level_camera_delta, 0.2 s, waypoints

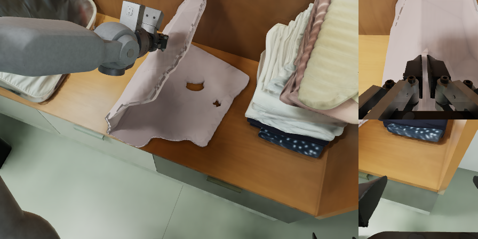R 396 794 48, 10 56 82, 99 -3 -10, 98. L -41 665 590, 34 66 67, 92 -7 -39, 9. Camera 989, 0 90 43, 100 0 0

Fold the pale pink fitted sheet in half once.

L521513487499500499491
